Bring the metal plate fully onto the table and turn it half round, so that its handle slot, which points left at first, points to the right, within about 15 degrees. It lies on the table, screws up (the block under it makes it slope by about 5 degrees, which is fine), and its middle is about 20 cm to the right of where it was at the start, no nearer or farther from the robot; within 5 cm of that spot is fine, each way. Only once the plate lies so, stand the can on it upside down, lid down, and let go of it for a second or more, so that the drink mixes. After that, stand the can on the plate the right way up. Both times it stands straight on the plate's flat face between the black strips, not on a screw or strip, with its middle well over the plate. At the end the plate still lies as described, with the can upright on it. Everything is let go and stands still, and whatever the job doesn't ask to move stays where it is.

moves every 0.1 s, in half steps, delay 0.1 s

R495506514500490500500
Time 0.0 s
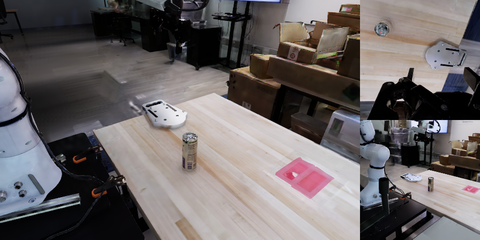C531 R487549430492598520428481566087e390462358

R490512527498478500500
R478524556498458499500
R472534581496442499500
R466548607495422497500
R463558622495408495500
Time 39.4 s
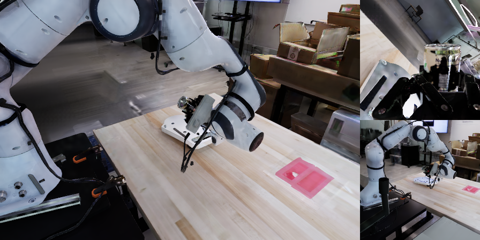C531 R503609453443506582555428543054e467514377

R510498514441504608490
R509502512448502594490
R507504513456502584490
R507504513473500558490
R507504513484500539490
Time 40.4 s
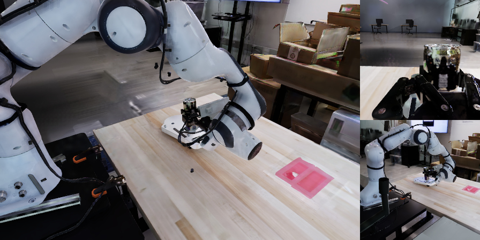C531 R504613454443501582582496557054e469521379

R507486511501500512490
R507486511500500510490
R506492509502500508490
R503496505
hold
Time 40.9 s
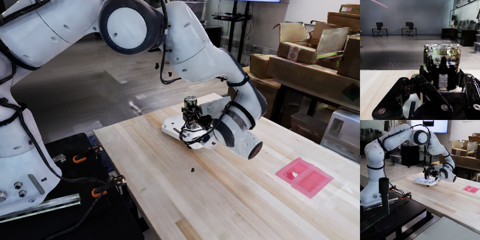C531 R504611455443499582582499557054e469521380

hold
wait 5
R498504500
R500510500
R500516500
R500520500
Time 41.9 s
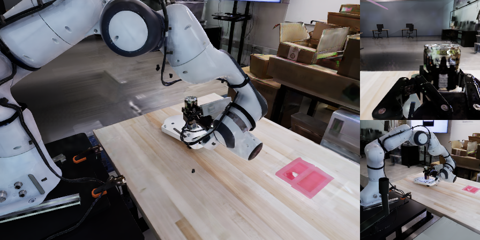C531 R505612455443498582582500557054e469523380

R500520500
R500518500
R502514500
R502510500
R502506501500500498533
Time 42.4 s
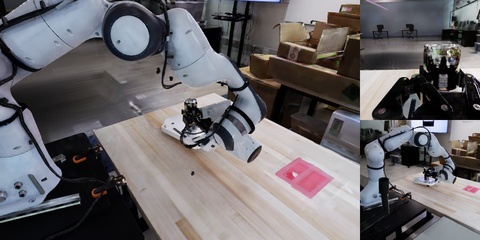C531 R504614455443498582582501557054e469524380

R502504500500500498533
R502504500500500498533
R500506500500502498525
R498508500500502498515
R498508499500502500506
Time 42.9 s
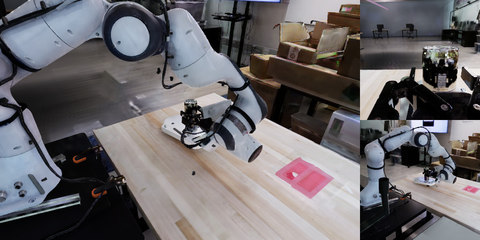C531 R505614455443498582582500557084e470525380

R498508499
R498508499
R498506500
hold
hold
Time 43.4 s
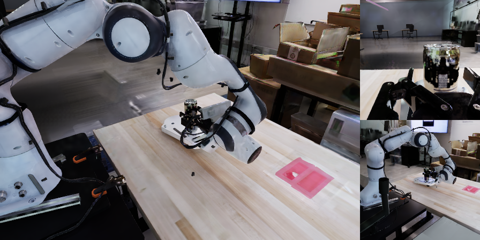C531 R504615455443497582582501557087e470525380

hold
hold
hold
hold
hold
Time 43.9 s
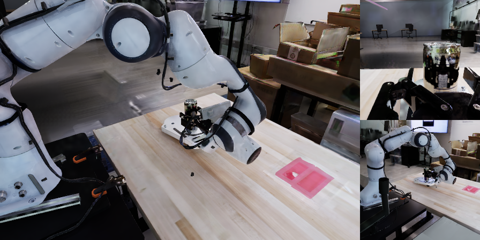C531 R504615455444498583583500556087e470525380

R500496500
R500496500
R500496500
R500496500
R500496500
R500496500
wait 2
R504498491
R510498483
R522494464
R533492449
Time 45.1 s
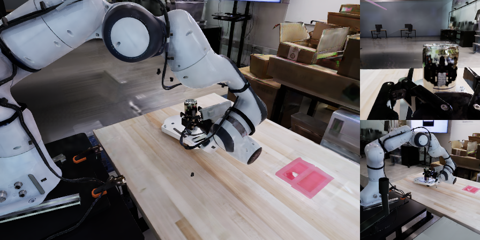C531 R505615454445498583583500555087e470525379

R544482432
R547476419498494500500
R541472422497490503500
R535472430497488503500
R523478447497488503500
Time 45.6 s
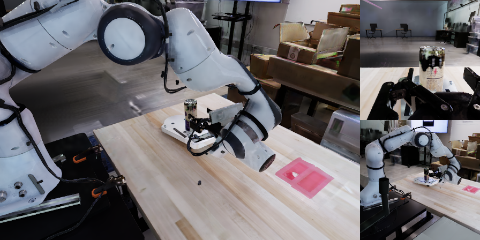C531 R514610443448498585585498552087e471525373

R512484462495488503500
R501496477495488505500
R492500485495488505500
R489504488495488505500
R489504488495488505500
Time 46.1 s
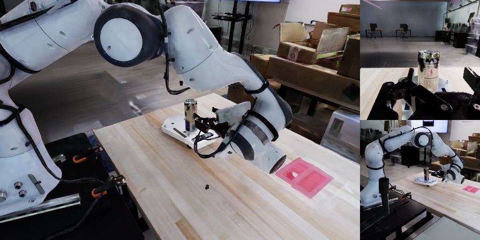C531 R518607439448498585586497552087e471525371

R489504488495488505500
R489506488495488505500
R494506491497490503500
R497510495497492503500
R498510500
R499510502
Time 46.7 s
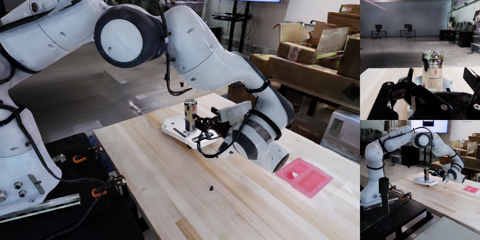C531 R517607437444498583583500556087e471526371

R499508504
R500502502
hold
R501496498
R501496498
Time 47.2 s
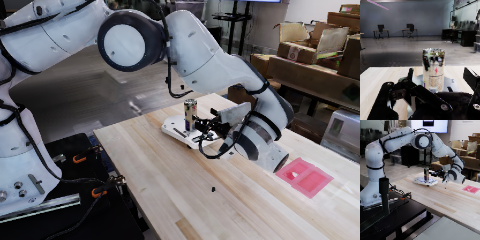C531 R516608438443498582582501557087e471528372

R501496498
R500496500
R500496500
R500496500
R500496500
R500496500
R500496500
R500496500
R500496500
R500496500
R500496500
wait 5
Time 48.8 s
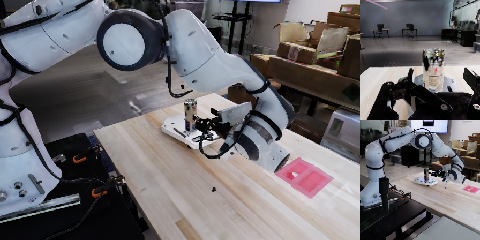C531 R517608437443498582582501557087e471527371

done
